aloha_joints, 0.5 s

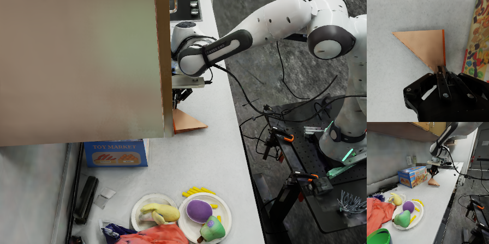R joints -14 30 -13 -101 27 132 48, 632 -252 64, 17 18 -97, 98 -3 17, 8. Camera 793 631 1064, -14 -61 -78, -98 21 1
[-0.241, 0.518, -0.230, -1.760, 0.471, 2.296, 0.836, 0.09]

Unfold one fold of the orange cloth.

[-0.428, 0.706, -0.128, -1.548, 0.673, 2.106, 0.735, 0.03]
